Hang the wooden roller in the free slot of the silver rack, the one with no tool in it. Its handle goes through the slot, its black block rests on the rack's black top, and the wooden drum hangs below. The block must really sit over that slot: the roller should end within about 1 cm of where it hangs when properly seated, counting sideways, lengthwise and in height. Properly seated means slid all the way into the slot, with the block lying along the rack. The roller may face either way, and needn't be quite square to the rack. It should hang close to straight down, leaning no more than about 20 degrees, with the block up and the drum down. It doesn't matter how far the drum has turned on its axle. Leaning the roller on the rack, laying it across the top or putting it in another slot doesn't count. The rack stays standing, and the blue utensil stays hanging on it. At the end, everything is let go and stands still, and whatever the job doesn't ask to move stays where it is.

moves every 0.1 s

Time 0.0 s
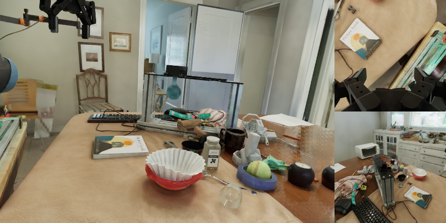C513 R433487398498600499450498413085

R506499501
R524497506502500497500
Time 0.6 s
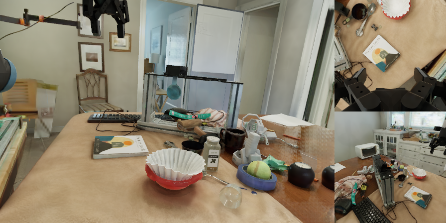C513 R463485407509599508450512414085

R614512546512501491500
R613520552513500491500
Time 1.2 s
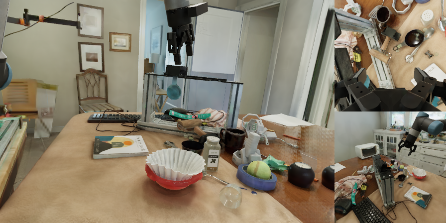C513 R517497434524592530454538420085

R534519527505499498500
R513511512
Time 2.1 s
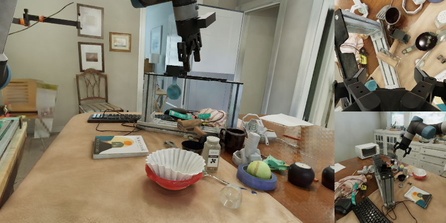C513 R523501439525591533455542421085

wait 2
R503506502501501502500
R513521507503503507500
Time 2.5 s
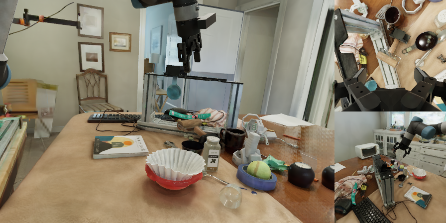C513 R523501439525591534455541421085

R525542513505506514500
R535563519506509521500
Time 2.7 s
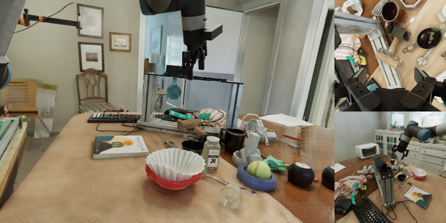C513 R527508441519592536449540424085

R537578523507511525500
R534588525507512528500
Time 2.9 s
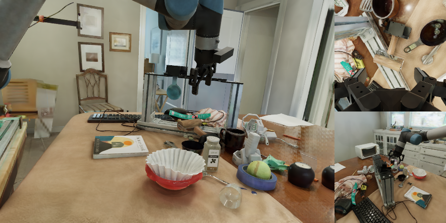C513 R535525446504592539435532431085

R526592524506512528500
R519586522504511525500
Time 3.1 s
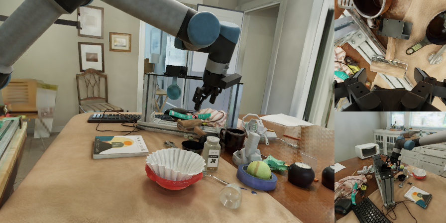C513 R540542450490590543426522437085

R511572518502510520500
R505547512501506513500
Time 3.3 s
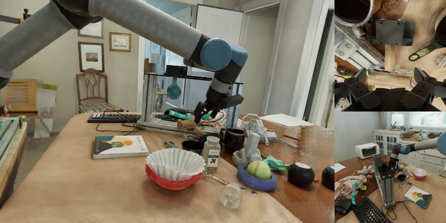C513 R541555453482588545420513442085

R501521506500503506500
R501505502
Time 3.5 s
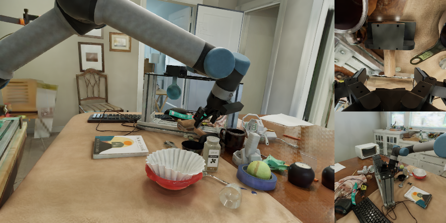C513 R542558454480587545419511443085

hold
hold
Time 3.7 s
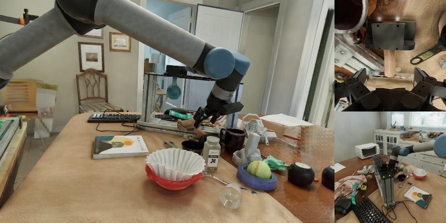C513 R542558454480587545418511443085

hold
hold
R499504503500500500460
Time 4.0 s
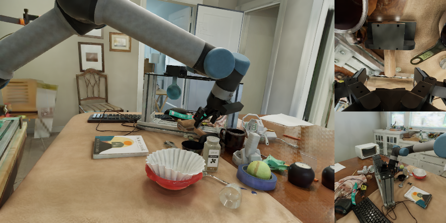C513 R542558454480587545418511443084

R498509505500500500460
R498513507499500500460
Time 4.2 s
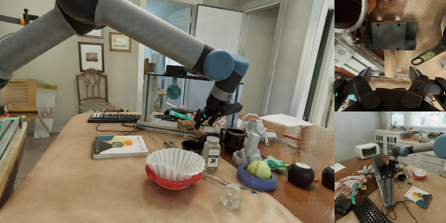C513 R541560455480587545418511443061

R497514507499500500475
R497514507499500500489
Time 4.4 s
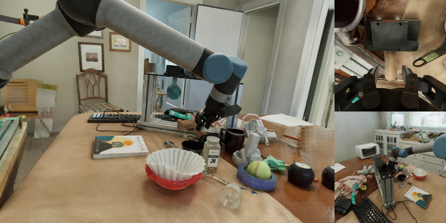C513 R541562456480587544418511443043

R496514506
R497513505
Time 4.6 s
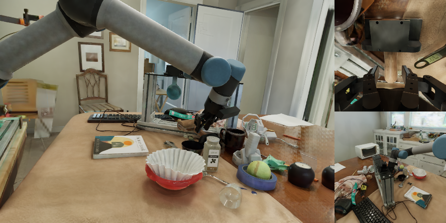C513 R541564457481588544418511443043

R497512505
R498509504
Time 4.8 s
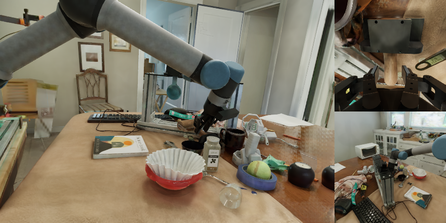C513 R540566458481588544419511443042

R497508503
R497506502
